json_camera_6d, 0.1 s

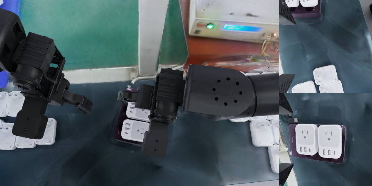R 15 27 678, -12 9 99, -98 -18 -10, 103. L -199 38 627, 1 33 95, -98 -20 7, 102. Camera 757, 0 -32 -95
{"right": {"position": [0.015, 0.027, 0.678], "rotation": [-0.168, 0.980, -0.106, -0.979, -0.179, -0.102], "gripper": 0.103}, "left": {"position": [-0.199, 0.038, 0.627], "rotation": [-0.214, 0.924, -0.317, -0.977, -0.200, 0.075], "gripper": 0.102}}

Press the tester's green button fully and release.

{"right": {"position": [0.061, -0.037, 0.666], "rotation": [-0.125, 0.985, 0.116, -0.976, -0.101, -0.194], "gripper": 0.102}, "left": {"position": [-0.198, 0.038, 0.627], "rotation": [-0.213, 0.924, -0.317, -0.977, -0.200, 0.074], "gripper": 0.102}}
